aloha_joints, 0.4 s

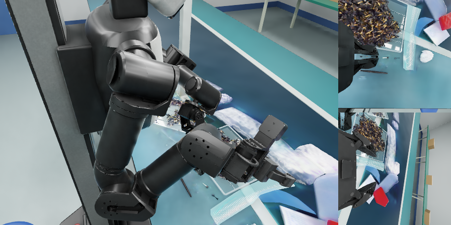R joints 20 -8 -27 -154 19 71 60, 372 -335 225, 77 21 -60, 27 -96 1, 92. L joints -49 8 -82 -101 87 72 45, 223 -152 38, 9 -35 -93, -97 -25 0, 6. Camera -92 -696 812, 25 75 -61, 95 -32 0
[-0.852, 0.138, -1.439, -1.755, 1.515, 1.264, 0.778, 0.06, 0.343, -0.138, -0.471, -2.683, 0.330, 1.238, 1.043, 1.00]

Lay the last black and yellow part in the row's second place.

[-0.872, 0.129, -1.491, -1.725, 1.490, 1.213, 0.737, 0.00, 0.343, -0.138, -0.471, -2.683, 0.330, 1.238, 1.043, 1.00]
